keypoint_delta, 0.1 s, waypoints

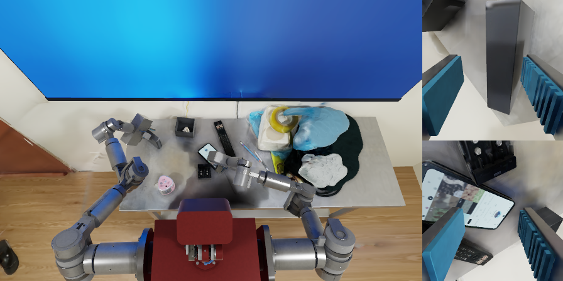R 29 1203 481, -38 85 38, -87 -47 18, 44. L -297 1192 620, 27 90 34, -56 43 -71, 45. Camera 1311, 1 90 44, 100 -1 0

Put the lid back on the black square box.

R501500501503502498495498499 L500501501501498501496503495
